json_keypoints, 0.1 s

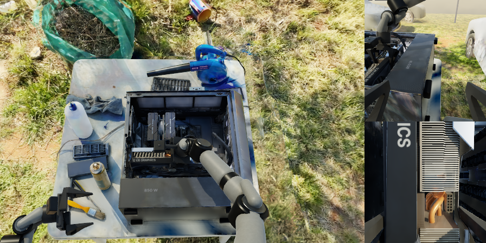R 529 -21 170, -1 39 -92, 100 3 0, 71. L 294 233 331, 15 -98 -9, -99 -15 0, 89. Camera 68 -47 1350, 47 -1 -88, 1 -100 1
{"right": {"points": [529.8, -68.1, 280.2, 483.7, -22.6, 169.5, 574.2, -20.1, 169.9]}, "left": {"points": [275.7, 350.9, 341.4, 240.0, 224.4, 330.8, 348.1, 241.1, 331.1]}}

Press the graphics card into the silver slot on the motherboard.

{"right": {"points": [526.7, -67.0, 271.5, 500.8, -21.3, 160.7, 551.0, -20.0, 160.9]}, "left": {"points": [275.7, 350.9, 341.4, 239.7, 224.3, 330.8, 348.4, 241.2, 331.2]}}
